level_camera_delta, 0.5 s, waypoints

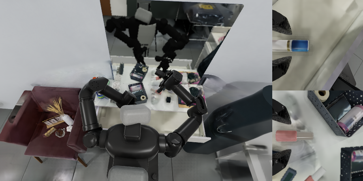R 214 1070 719, -31 94 14, 41 0 91, 64. L 36 1197 470, 25 96 -14, -83 13 -55, 54. Camera 1129, 1 84 55, 100 -1 0

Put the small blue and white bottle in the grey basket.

R500500500500500500499 L506550500500500500499
